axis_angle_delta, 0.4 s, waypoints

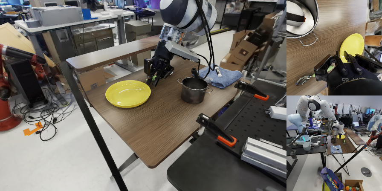R 613 84 43, 9 43 -90, 23 87 44, 29. Camera 211 464 376, 63 -51 -58, -65 -76 -3

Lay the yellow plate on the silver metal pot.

position: 1.4 0.8 -2.2; rotation: -0.02 -0.67 -0.74 1.5; gripper: 2.9
